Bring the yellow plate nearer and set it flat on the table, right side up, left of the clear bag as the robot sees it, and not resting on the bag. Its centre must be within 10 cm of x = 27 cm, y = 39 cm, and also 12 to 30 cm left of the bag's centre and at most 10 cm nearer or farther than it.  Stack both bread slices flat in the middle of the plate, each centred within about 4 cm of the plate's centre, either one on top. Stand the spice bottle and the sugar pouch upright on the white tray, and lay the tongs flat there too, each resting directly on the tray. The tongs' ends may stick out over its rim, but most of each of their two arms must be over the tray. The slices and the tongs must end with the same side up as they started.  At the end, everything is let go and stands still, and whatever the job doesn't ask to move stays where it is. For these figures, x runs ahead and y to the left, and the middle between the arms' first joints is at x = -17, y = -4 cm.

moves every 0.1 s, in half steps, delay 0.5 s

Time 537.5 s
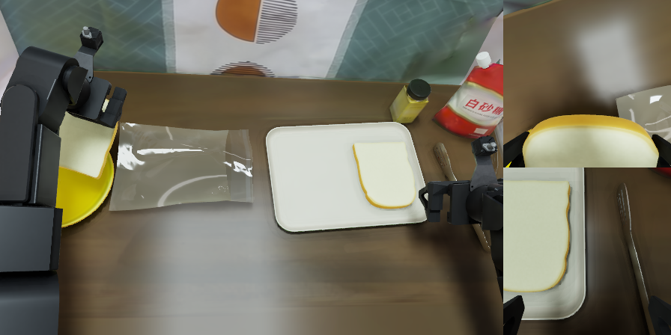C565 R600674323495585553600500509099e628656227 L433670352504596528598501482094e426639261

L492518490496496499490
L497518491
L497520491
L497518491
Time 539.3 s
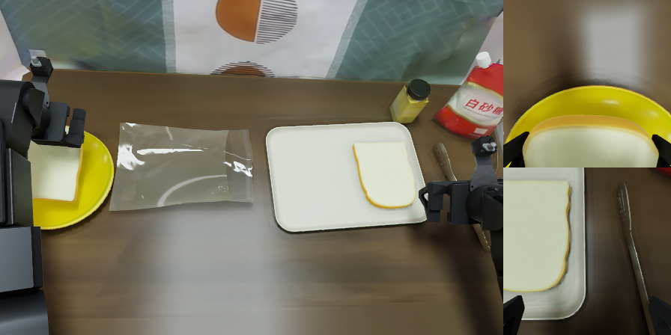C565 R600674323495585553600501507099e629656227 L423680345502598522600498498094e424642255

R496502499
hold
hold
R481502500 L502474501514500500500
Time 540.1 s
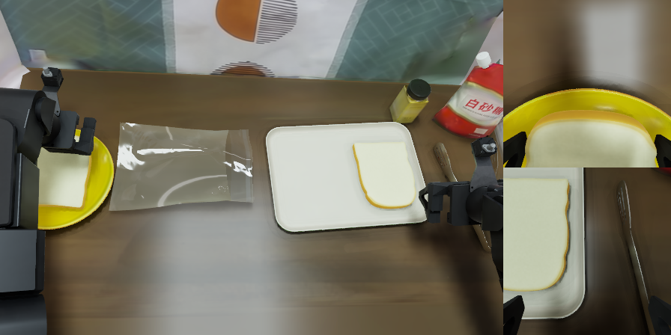C565 R600674322496585552600500509099e631655227 L424685344501598519600499496099e423642253

R476496508 L521446497526504500500
R473498509 L520442499530502498500
R464498508502498501500e491502521 L522444493527502499500e490504467
R480496509e504494519 L516460498517502499500e487494484
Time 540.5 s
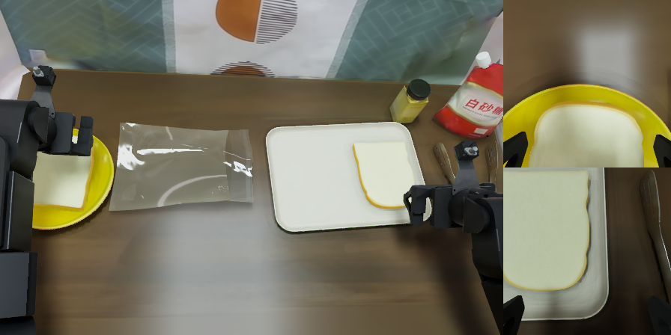C565 R591677321495586551600501509099e628656229 L424676343502592539600499497099e421644247

R487494508 L507464497515502503500
R495494508 L513470499514502500500
R490496508 L518472495513504499500
R490496508 L513470499513502499500
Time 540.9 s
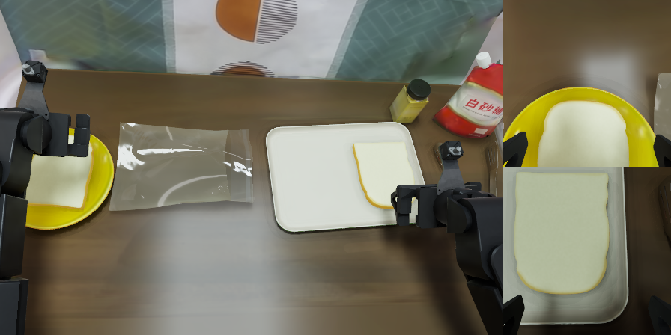C565 R586678322494586551600502508099e626657231 L427667342503584554600498497099e418645240

R487496508e506492516 L508470498513500499500
R488496507e510490518 L508472498513500499500
R493496507 L508474498513500499500e493498488
R497496508 L508474498512500500500e493496488
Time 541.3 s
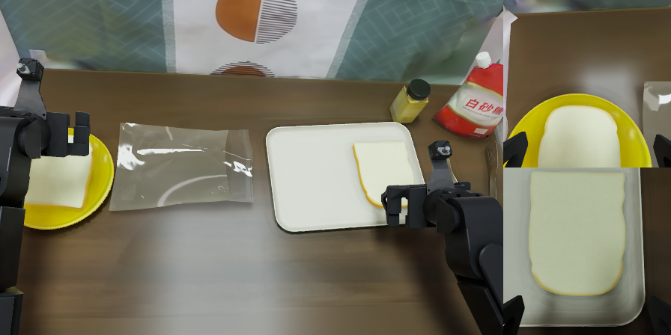C565 R583678322494586551600501509099e626657233 L428663342503580560600500496099e417644237

R499494509 L506480494506502502500
R502494508e510492511 L509490497
R503494507e511492509 L508494498
R505494508 L508494498
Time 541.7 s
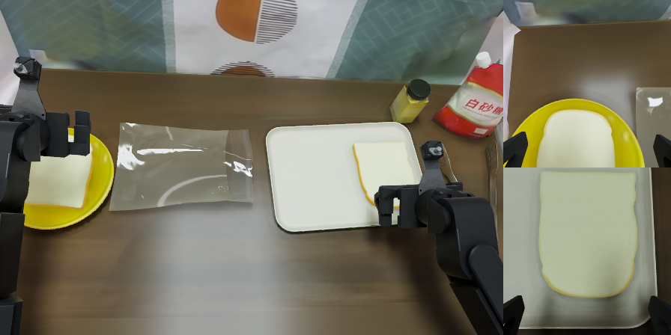C565 R580678322494586551600501509099e626657235 L429659342503575566600499497099e417645236

R507494507 L508494498
R506494509 L507494500
R506496506 L506494499
R505498503 L504496501
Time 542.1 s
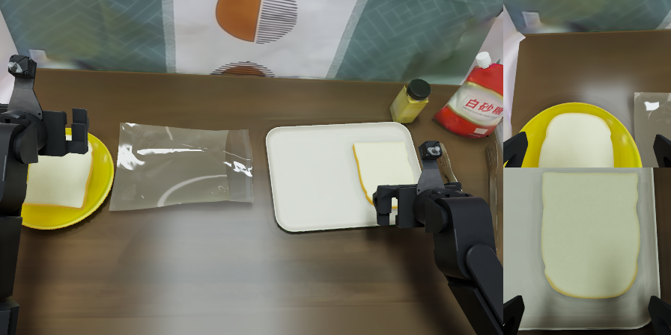C565 R580678322494586551600501509099e626656236 L429657341502574567600500497099e416644235

hold
hold
hold
hold
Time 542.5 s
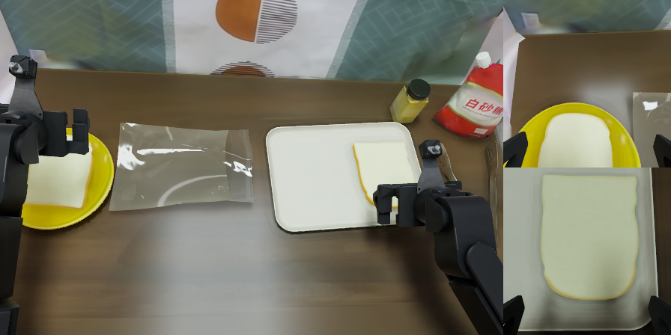C565 R580677323495585552600500509099e627656237 L429657341503574567600500496099e416644235

R499522497494500498500
R502546494487500498500
R501556496484500499500
R501554498485502497500
R498530499491502499500
R491516513e502492523
R490510522e504490531
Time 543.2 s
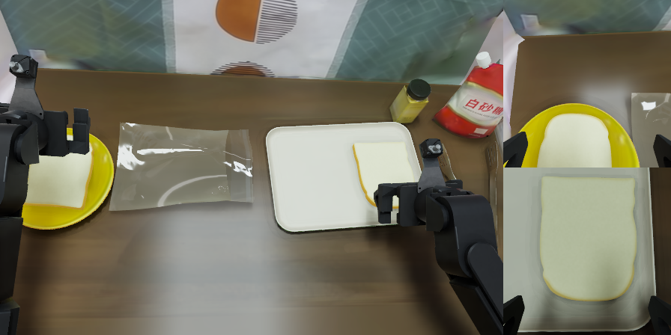C565 R580680322495587550600500510099e627656237 L430656341503574568600500496099e416644235

R500506519
R506508513
R503510514
R501506517
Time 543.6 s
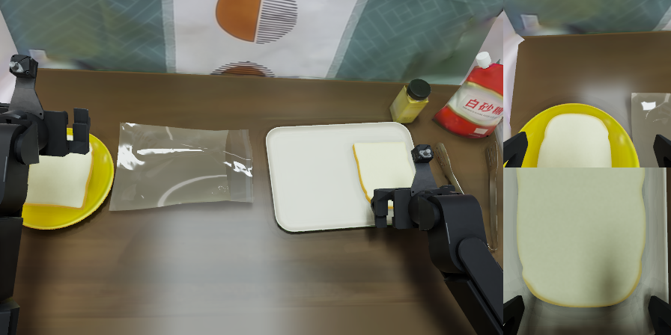C565 R580686322495589544600501509099e627655238 L430656341503574568600500496099e416644235

R497506515e503490521
R495512508e505492515
R502518504
R506518499
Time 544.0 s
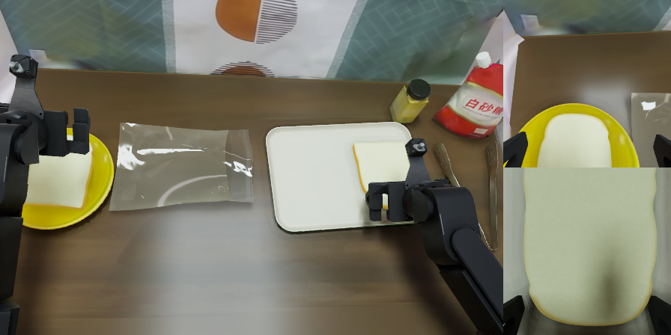C565 R580687326496589545600500509099e627654242 L430656341503574568600500496099e416644235

R505514496
R501510496
R501510496
R501510496
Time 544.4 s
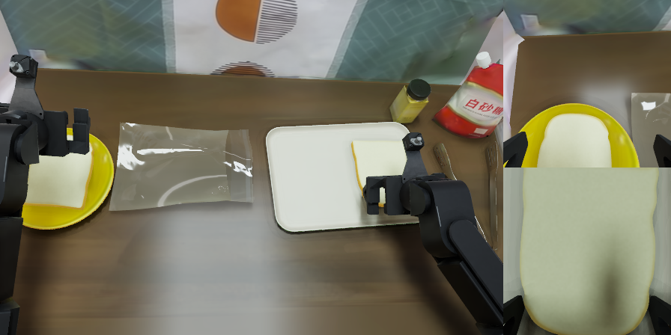C565 R579688329495589545600501509099e627653245 L430656341503574568600500496099e416644235

R501508496
R501508496
R499506497
R499504497
hold
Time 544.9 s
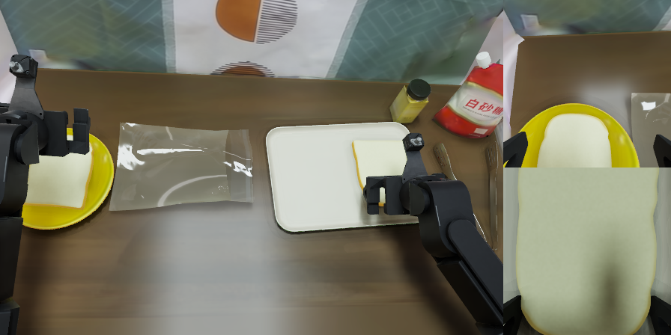C565 R580688329496589545600500509099e627653245 L430656341503574568600500496099e416644235

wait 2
R500500500500500500492
R500500500500500500492
R500500500500500500486
R500500500500500500488
R500500500500500500492
R500500500500500500492
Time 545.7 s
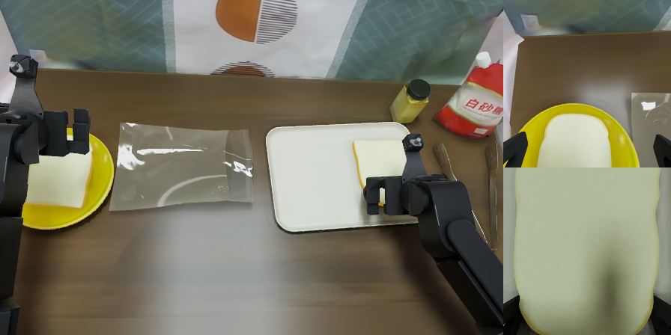C565 R580689329496589544600500509096e627653245 L430656341503574568600500496099e416644235

R500484500500500500492
R498470499
R475470498
R458472502
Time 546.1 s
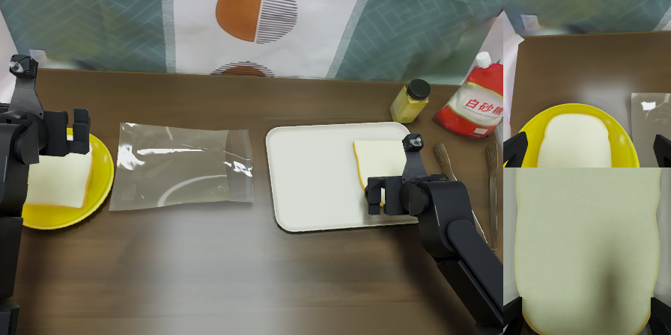C565 R580689329496589544600500509094e627653245 L430656341503574568600500496099e416644235

R427476502505496503490e468506534
R408478502505496503490e458510539
R422480502506496502490
R421484501504496505490
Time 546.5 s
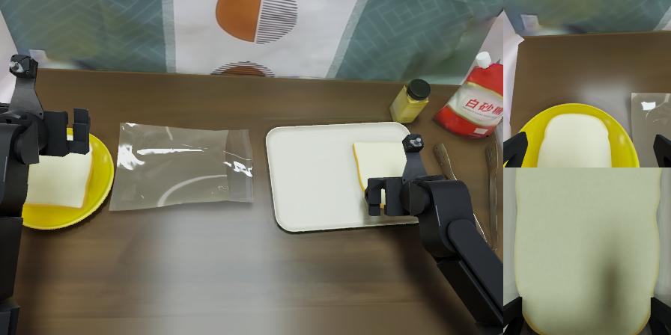C565 R580688327498591542600499507094e626653246 L430656341503574568600500496099e416644235

R427486498
R427486502
R453486505e480496530
R468490505e490490529
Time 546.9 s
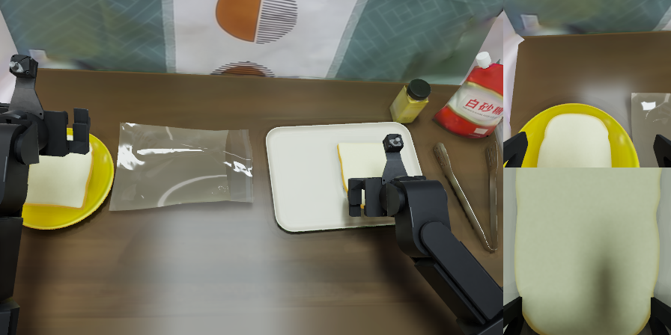C565 R567687326497591542600500508094e620655251 L430656341503574568600500496099e416644235

R477492506
R472492506
R471492505
R471490505
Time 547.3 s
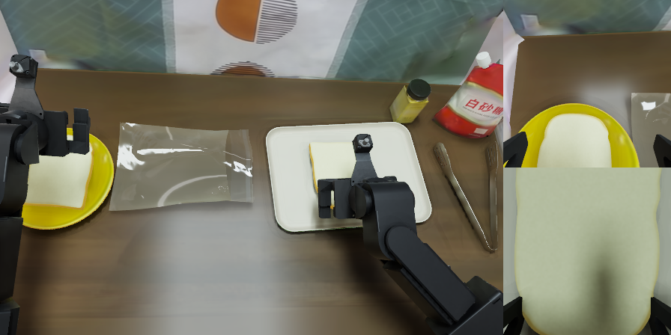C565 R554686324495590542600502508094e612658254 L430656341503574568600500496099e416644235

R478490507e494490524
R481490507e496486528
R483488508
R488492507
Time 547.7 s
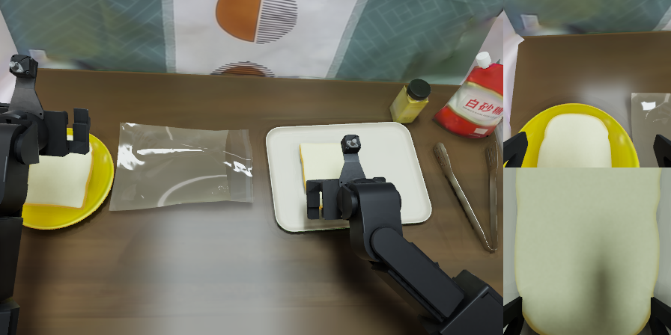C565 R549686324495591542600501509094e610657258 L430656341503574568600500496099e416644235

R488494504
R488492507
R492490509e499490516
R496490509e502490516
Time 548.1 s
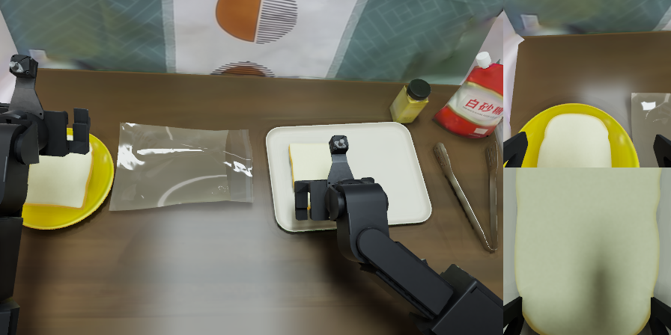C565 R546685324495590543600501509094e607657260 L430656341503574568600500496099e416644235

R497490508
R503492507
R504494505
R501494506
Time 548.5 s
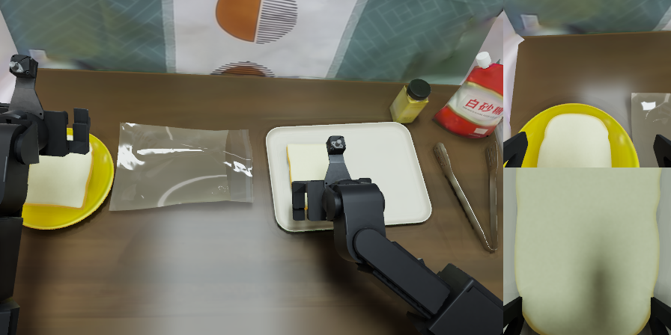C565 R544686323496590542600501508094e607656261 L430656341503574568600500496099e416644235

R502494504
hold
hold
hold
hold
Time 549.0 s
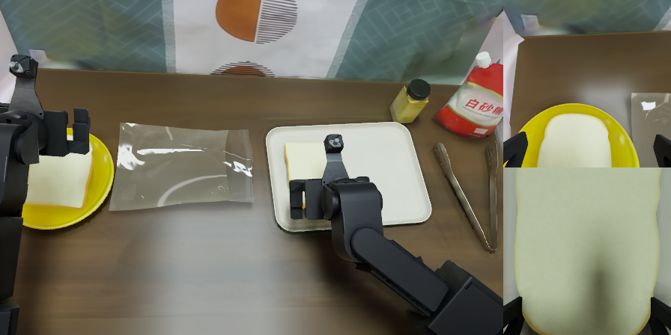C565 R544685324495590543600501509094e606656262 L430656341503574568600500496099e416644235

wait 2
R500510500
R500518500
R501526496
R501534491
R499526490496500499514e502498501
R498518489496500499507e502498504
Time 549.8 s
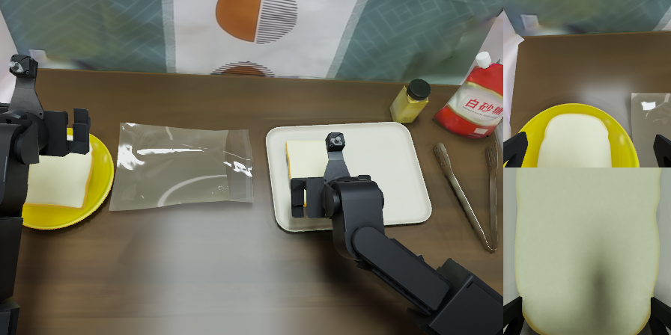C565 R544684325495590544600501509094e607655263 L430656341503574568600500496099e416644235

R499512490497498498505
R499508494
R501508496
R501508496
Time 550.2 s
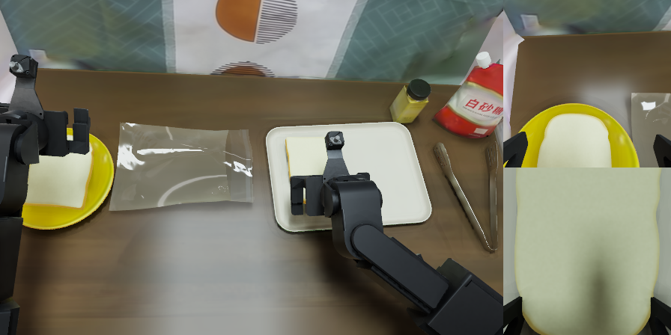C565 R544687326495589545600502508095e607655263 L430656341503574568600500496099e416644235

R501500484
R503492473500500500500
R510460480510498499500
R514432485518498502500
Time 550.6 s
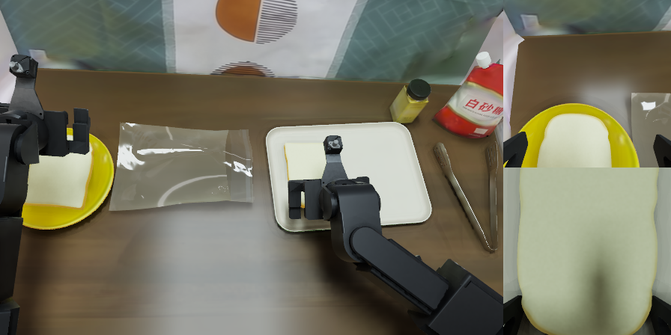C565 R544688325495590544600501509099e608655263 L430656341503574568600500496099e416644235

R517416489521498504500e539474513
R515408491521496504500e541466522
R507436500516494501500
R496462507509496504500
R493490500
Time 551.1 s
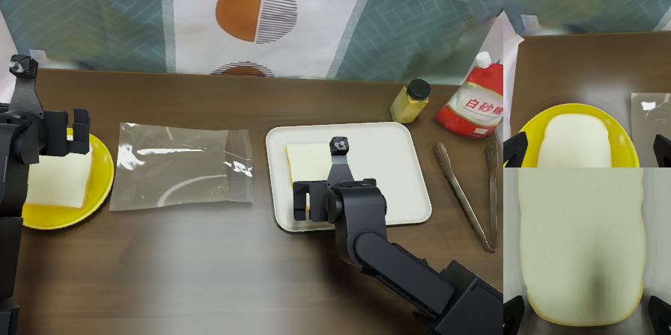C565 R548682323498587548600499507099e611653263 L430656341503574568600500496099e416644235

R496494499
R494494501
R493494500
R496494499
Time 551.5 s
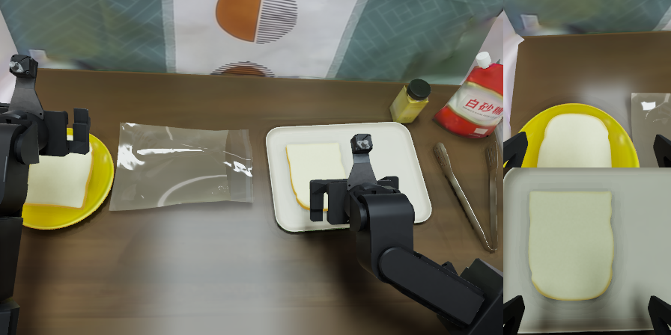C565 R550672321496584555600499508099e616650264 L430656341503574568600500496099e416644235

R496494499
R496494499
R497496501
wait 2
R501498503e498502499
R506500506e503504492
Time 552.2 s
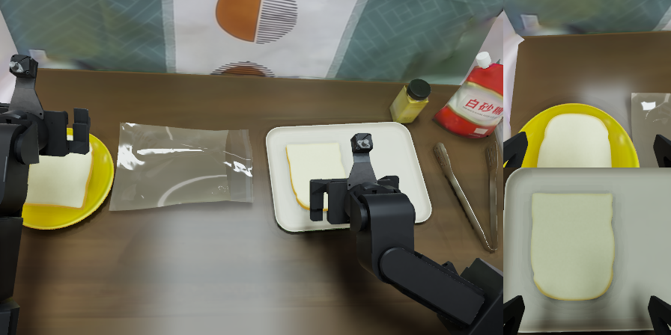C565 R550672321496583555600499509099e616650265 L430656341503574568600500496099e416644235

R517502514e506508483
R530508517497498501500e510512471
R543512518e515516459
R558524514494502498500e518520447
R567528515492500497500e519520441
R583530519494500498500e523520436
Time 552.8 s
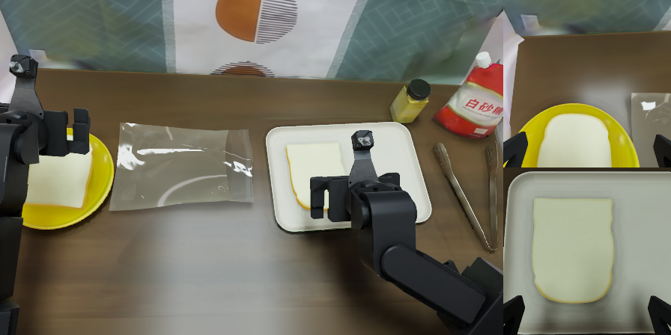C565 R551669324495582557599499510099e616651263 L430656341503574568600500496099e416644235

R594532516494500501500e524518430
R607536508494502498500e526516424
R615534503496502499500e524514423
R615532496499500502500e523512422
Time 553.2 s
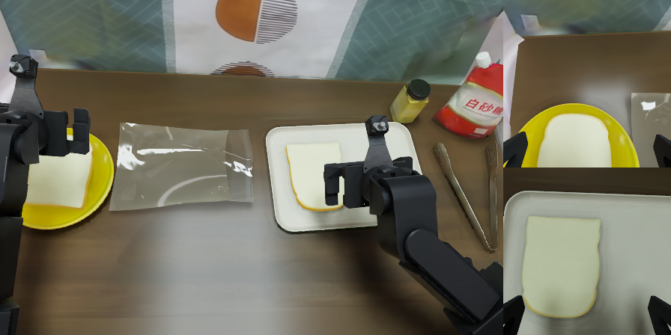C565 R557667329491581558599500515099e618653257 L430656341503574568600500496099e416644235

R620528488500500500500e522508419
R621526479499500502500e521506420
R619522475503502502500e517502423
R616520468504502501500e515500426
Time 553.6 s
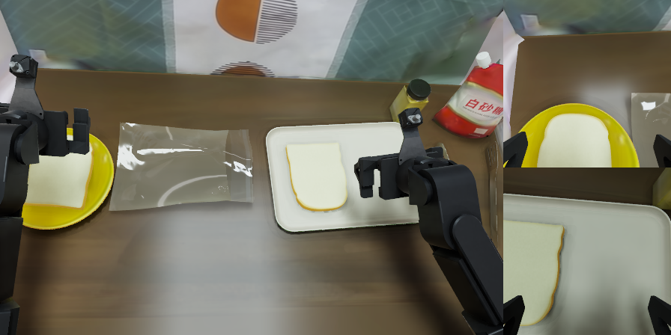C565 R573669334487580558598501521099e622656245 L430656341503574568600500496099e416644235

R604518461502500501500e513498432
R597512461503502499500e511496440
R586510463504502498500e511494447
R569512464501500498500e511494454
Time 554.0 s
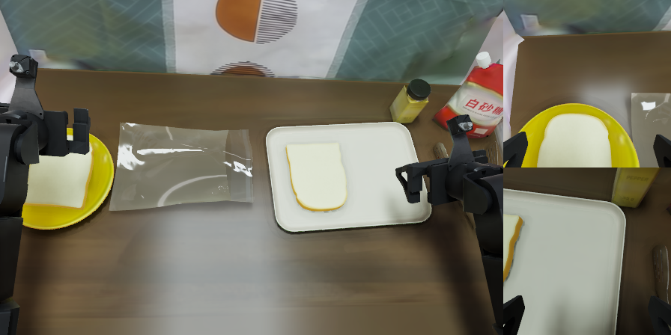C565 R593669333483576563597502525099e624658231 L430656341503574568600500496099e416644235

R554514468498500499500e509494465
R539514477e506494476
R523516484e506496483
R513518487
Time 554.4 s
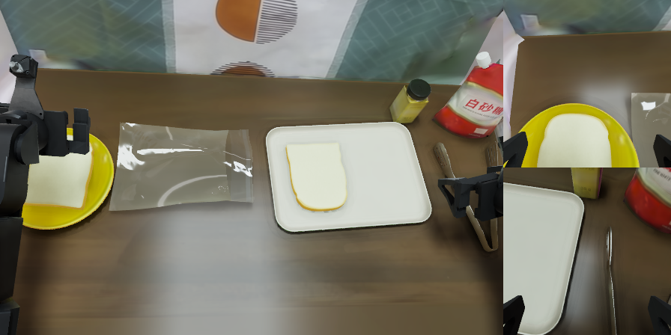C565 R609668327481571568596500528099e625659221 L430656341503574568600500496100e416644235

R510518488
R510518488
R510518488
R510518488
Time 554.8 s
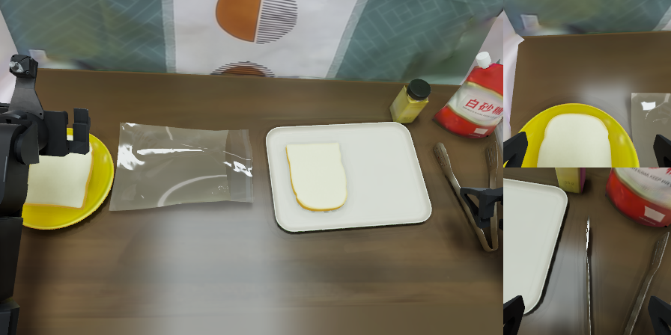C565 R615667325481570569596499528099e626658217 L430656341503574568600500496100e416644235

R508514491
R505506496
R504502498
R502500497
hold
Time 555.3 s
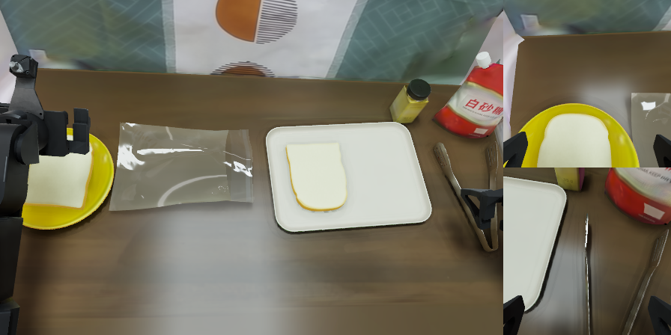C565 R616669324481571568596499528099e626658217 L430656341503574568600500496100e416644235

hold
hold
hold
L503500502502502501500e500500500
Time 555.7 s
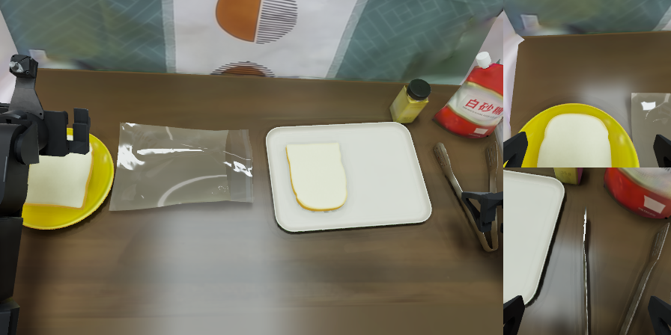C565 R617669323481572567596500528099e626658216 L430656341503574568600500496100e416644235

L517500514507506504500e505502508
L536498528511512509500e510502518
L564502542513520513500e517504533
L592496557519528515500e526506548
L614496563521534519500e532506557
L636498562523540520500e538504563
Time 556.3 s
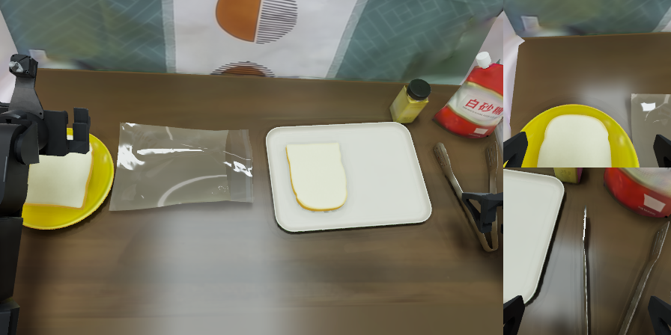C565 R617669323481572567596500528099e626658216 L430656342503572570600500495100e417645236

L661494560527548520500e542500571
L686490552531554522500e545494577
L707490537530562524500e551488583
L725490518531570525500e557482588
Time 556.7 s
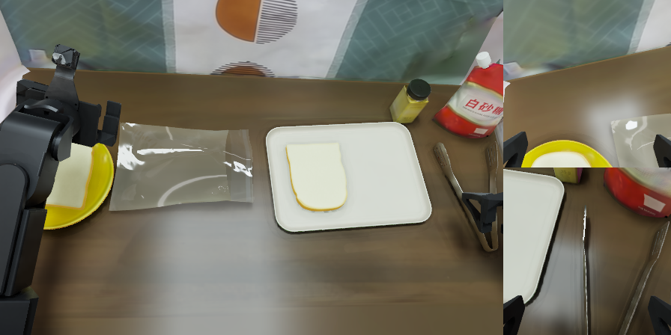C565 R617669323481572567596500528099e626658216 L446653352509561579596516477100e420645243

L733496494530574527500e564476589
L734510467526580529500e566468589
L727520441525584531500e571462589
L706534419523586534500e573454586
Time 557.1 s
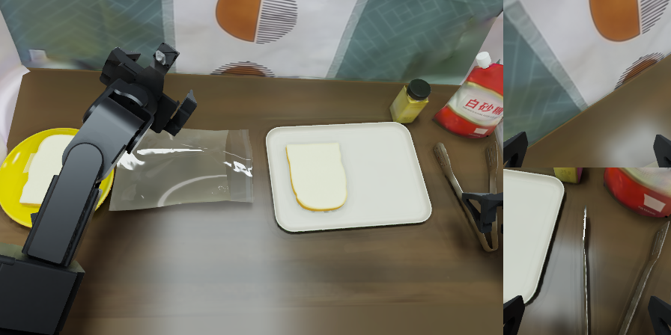C565 R617669323481572567596500528099e626658216 L483648362533543584575541449100e429644257

L676552402517586540500e575448580
L642566397512582544500e578440575
L606574397510578547500e578436570
L565582404506572554500e579432561
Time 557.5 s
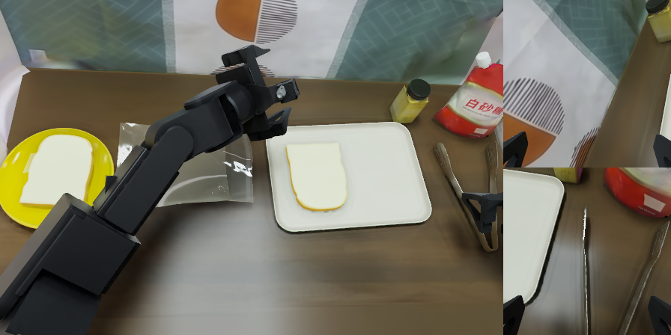C565 R617669323481572567596500528099e626658216 L531646356571534562527568431100e441638274

L526582419503562557500e576432552
L498574441503554557500e573430545
L474564459502546559500e571430537
L458554480502536559500e569434530
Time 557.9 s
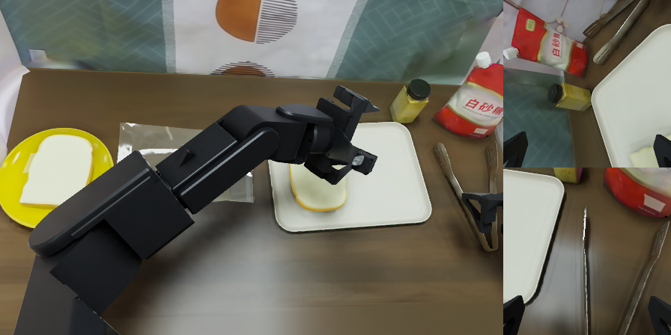C565 R617669323481572567596500528099e626658216 L562658332583553515463574444100e455627289

L450538496504528555500e564438523
L445526507505520551500e557442518
L447514515507514545500e549448513
L451504523508508539500e544456510
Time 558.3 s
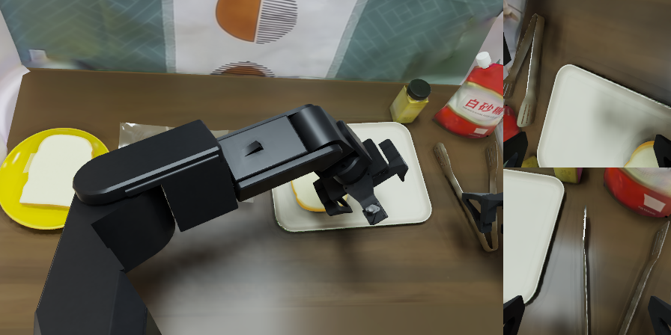C565 R617669323481572567596500528099e626658216 L563673316555582484418549471100e470614298

L462498521506504530500e537466505
L472498520506502523500e529476502
L485498516505500515500e521484501
L493500510505500508500e512492500
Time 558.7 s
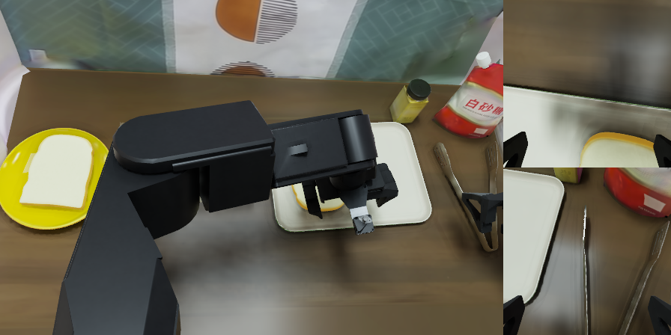C565 R617669323481572567596500528099e626658216 L553678315519596479402517488100e480603302

L498500511
L499500509
L500500507
L499498509
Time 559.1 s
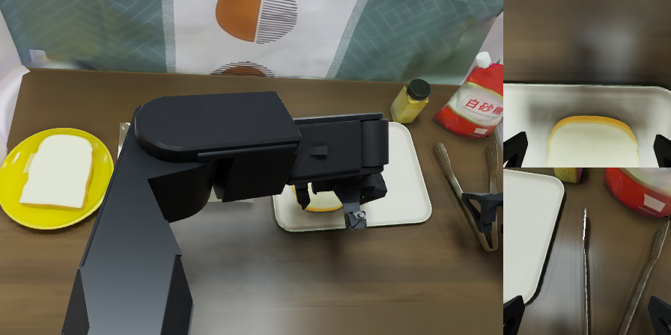C565 R617669323481572567596500528099e626658216 L547678316503598480400501490100e485598303

L500498507
L498500506
hold
hold
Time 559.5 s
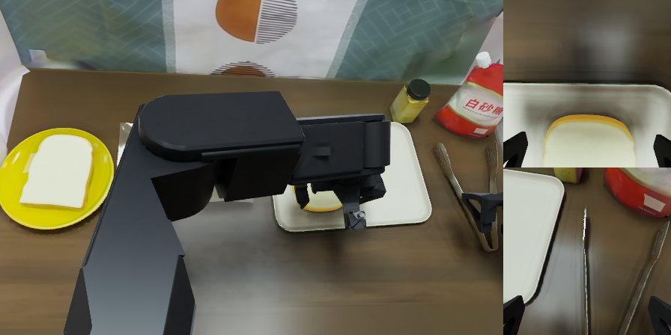C565 R617669323481572567596500528099e626658216 L547678317502598481400501490100e486597303

hold
hold
L501522496
L502546494500498500500
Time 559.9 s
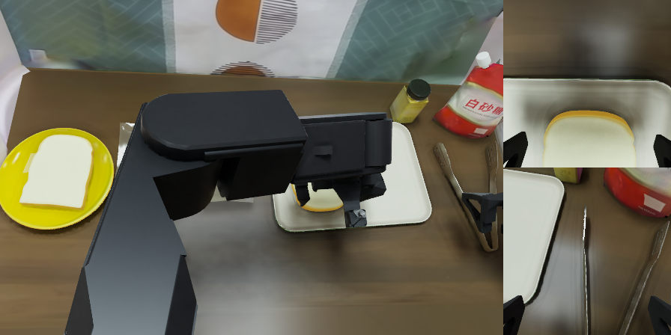C565 R617669323481572567596500528099e626658216 L546678318502598482400500490100e487597303

L501556491
L499556487494496501500
L498530496
L498516511
L498510518
L495508516
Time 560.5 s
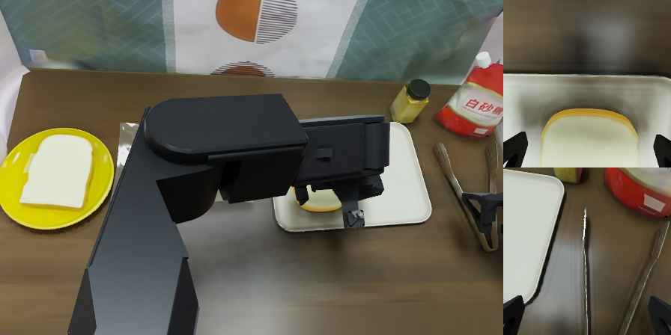C565 R617669323481572567596500528099e626658216 L547684318502599483401500490100e488599303

L495504516
L496502517
L498502518
L497502515
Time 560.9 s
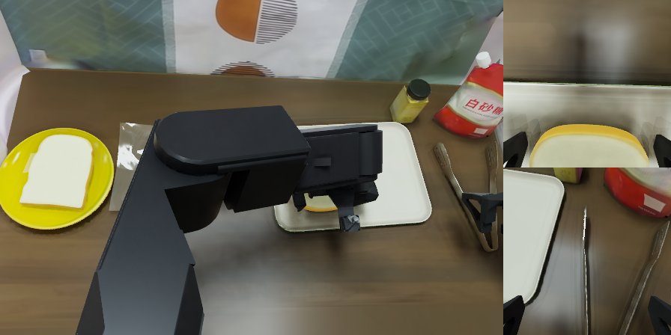C565 R617669323481572567596500528099e626658216 L547688319502598482401500489100e490602302

L496508509
L497512508
L499512502
L498508499
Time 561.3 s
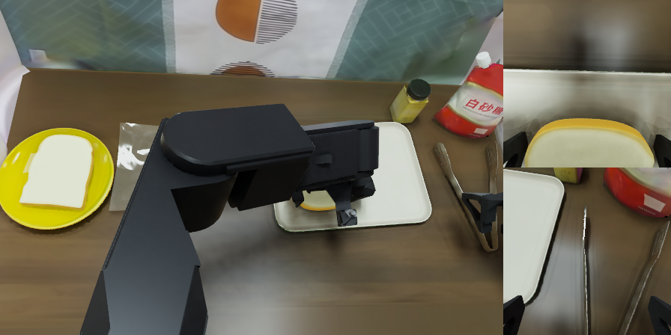C565 R617669323481572567596500528099e626658216 L546689322502598482401500489100e491602302

L499506494
L499506494
L499506494
L499506494
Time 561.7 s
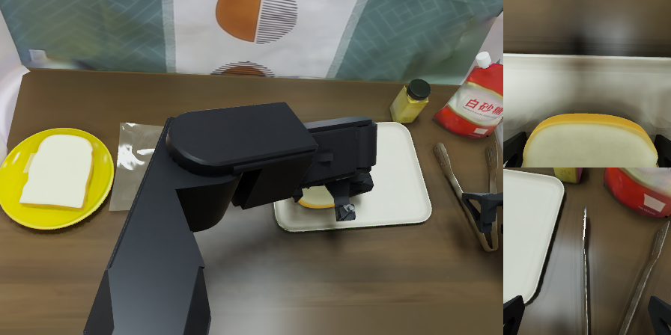C565 R617669323481572567596500528099e626658216 L546690324501598483401499488100e492602302

L499504494
L501504496
hold
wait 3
L500500500500500500492
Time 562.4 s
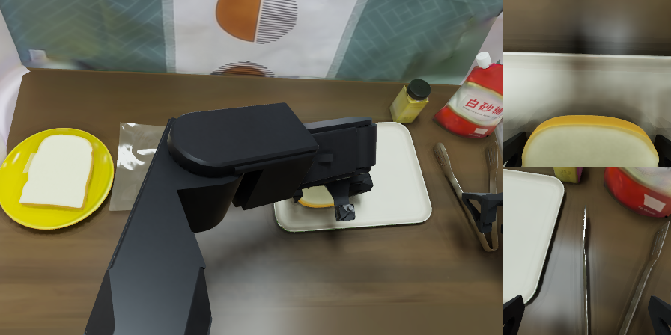C565 R617669323481572567596500528099e626658216 L546690324501598482401499488100e493602302

L500500500500500500492
L500500500500500500486
L500500500500500500489
L500500500500500500492
L500500500500500500492
L498484499
L498470499
